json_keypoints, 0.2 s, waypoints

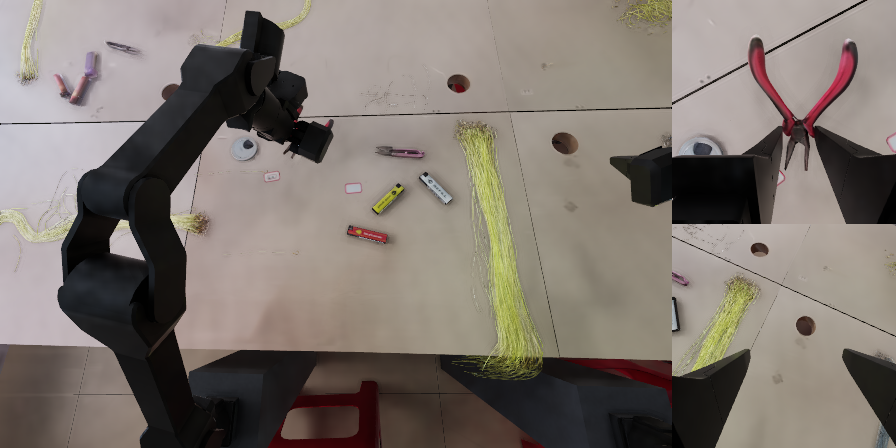R 416 -317 170, 59 9 -80, 37 -92 16, 86. L 517 226 58, 27 -13 -95, -46 -89 0, 25. Camera 200 106 531, 28 6 -96, 2 -100 -6
{"right": {"points": [346.1, -328.9, 267.0, 397.1, -268.8, 162.1, 435.8, -366.1, 178.8]}, "left": {"points": [484.2, 242.5, 172.4, 506.4, 206.5, 57.8, 526.8, 246.4, 58.0]}}

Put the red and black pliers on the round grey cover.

{"right": {"points": [346.0, -329.4, 267.3, 396.4, -268.4, 162.7, 436.1, -365.4, 179.0]}, "left": {"points": [475.5, 349.1, 170.9, 509.3, 332.5, 56.6, 513.2, 352.1, 56.6]}}
